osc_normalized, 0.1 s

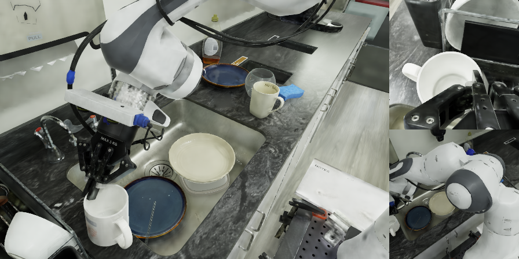R 526 327 133, -13 73 -67, 98 21 4, 7. Camera 205 449 542, 44 -63 -64, -80 -60 5

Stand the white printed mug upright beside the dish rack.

[-0.009, 0.042, -0.020, 0.018, 0.007, -0.001, 1.00]
